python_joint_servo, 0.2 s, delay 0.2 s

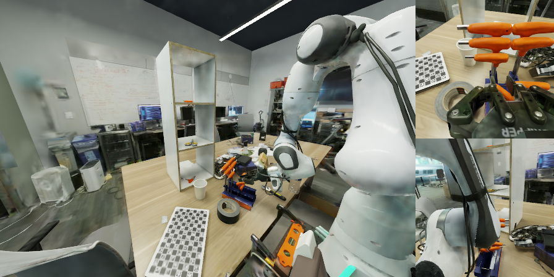R joints -22 16 -4 -158 130 123 4, 438 -64 177, 81 31 -49, 37 -93 1, 28. Camera 49 459 597, 78 -56 -27, -58 -81 0
arm.servo_j([-0.380, 0.275, -0.069, -2.762, 2.273, 2.148, 0.077])
arm.gripper.move(0.028)

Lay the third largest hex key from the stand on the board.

arm.servo_j([-0.347, 0.342, -0.044, -2.697, 2.336, 2.155, 0.068])
